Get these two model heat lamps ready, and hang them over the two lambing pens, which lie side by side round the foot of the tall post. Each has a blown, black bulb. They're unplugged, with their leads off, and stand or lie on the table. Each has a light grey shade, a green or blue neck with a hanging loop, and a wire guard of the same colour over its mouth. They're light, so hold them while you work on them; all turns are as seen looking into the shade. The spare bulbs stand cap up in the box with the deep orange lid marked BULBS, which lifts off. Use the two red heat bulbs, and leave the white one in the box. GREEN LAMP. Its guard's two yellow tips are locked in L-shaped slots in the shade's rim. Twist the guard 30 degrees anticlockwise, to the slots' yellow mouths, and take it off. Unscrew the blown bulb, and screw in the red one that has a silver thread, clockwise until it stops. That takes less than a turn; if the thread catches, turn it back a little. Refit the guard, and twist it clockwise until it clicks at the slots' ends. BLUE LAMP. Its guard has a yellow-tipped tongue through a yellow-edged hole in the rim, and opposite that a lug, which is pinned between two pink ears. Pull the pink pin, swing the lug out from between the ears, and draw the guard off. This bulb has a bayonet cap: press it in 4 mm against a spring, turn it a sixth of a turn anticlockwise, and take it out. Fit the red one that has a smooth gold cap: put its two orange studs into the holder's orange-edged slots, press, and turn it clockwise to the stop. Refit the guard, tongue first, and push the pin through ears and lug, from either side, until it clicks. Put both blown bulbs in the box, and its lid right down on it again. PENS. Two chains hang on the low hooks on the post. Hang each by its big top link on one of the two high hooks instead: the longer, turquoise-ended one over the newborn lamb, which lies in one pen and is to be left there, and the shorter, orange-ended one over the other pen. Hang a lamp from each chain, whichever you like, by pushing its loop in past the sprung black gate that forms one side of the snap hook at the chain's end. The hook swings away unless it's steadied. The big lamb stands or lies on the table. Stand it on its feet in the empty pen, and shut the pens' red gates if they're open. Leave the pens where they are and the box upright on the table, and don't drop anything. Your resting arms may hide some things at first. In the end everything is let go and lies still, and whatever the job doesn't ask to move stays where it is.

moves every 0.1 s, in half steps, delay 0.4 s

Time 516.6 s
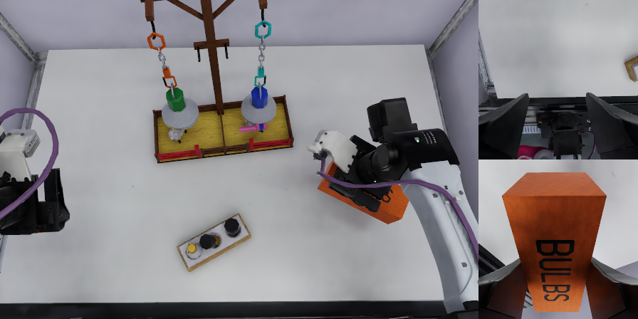C568 R557686309480597515546496589062 L412665291502588547600498499072

R373494485498450496490
R375502477498452496490
R377504473498454496490
R382504466498456496490
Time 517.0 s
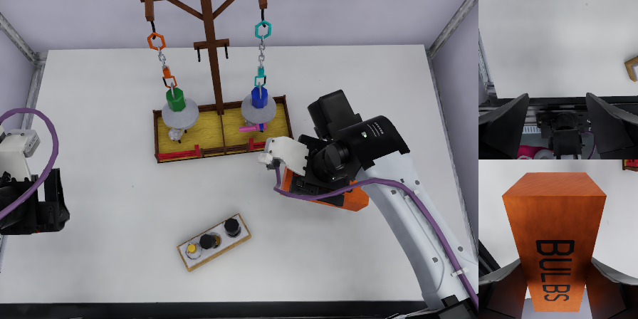C568 R535682309476597509521496598062 L412665291502588547600498499072

R386502462498458496490
R396500456500460496490
R402498453500462496490
R411498447498464496490
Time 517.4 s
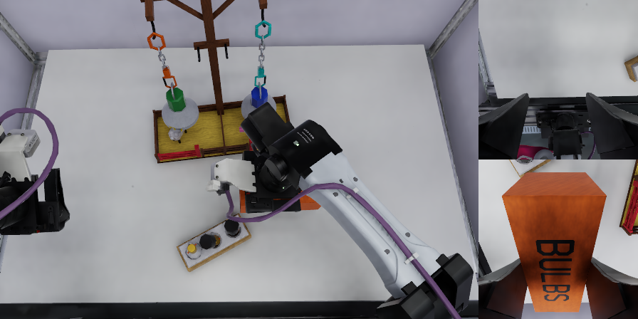C568 R513684304476597501495498600062 L412665291502588547600498499072

R415498447498466496490
R423502446498468496490
R429504442496470496490
R458500462498478496490
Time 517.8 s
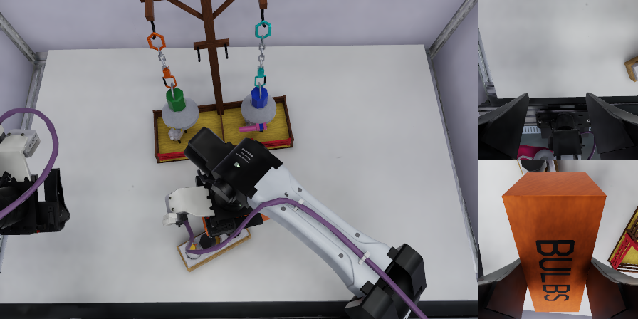C568 R495686296478597495473499596062 L412665291502588547600498499072

R483494481498488498490
R504490498
R510486505
R508486506
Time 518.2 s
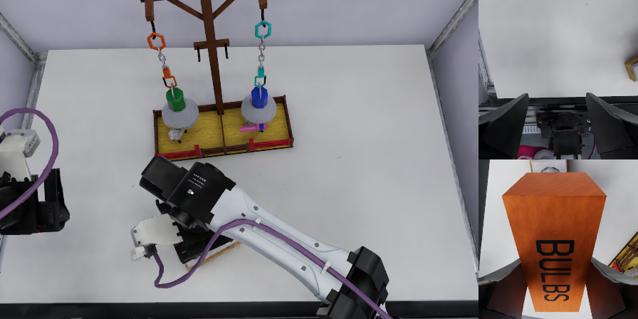C568 R481688287481598490458501591062 L412665291502588547600498499072

R506486506
R506488508
R506492506
R504496504
